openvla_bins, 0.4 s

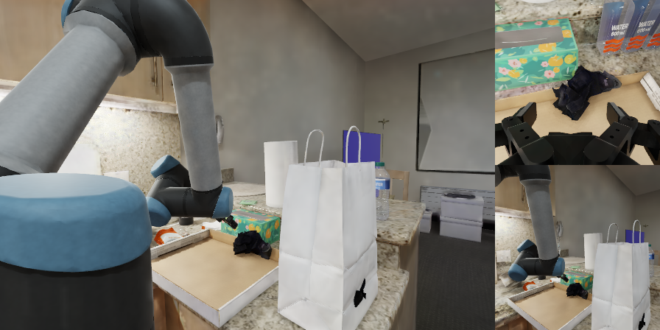R -67 193 806, 58 66 47, 59 5 -80, 85. Camera 386, -2 -100 -8

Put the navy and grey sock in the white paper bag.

136 153 138 128 128 128 255
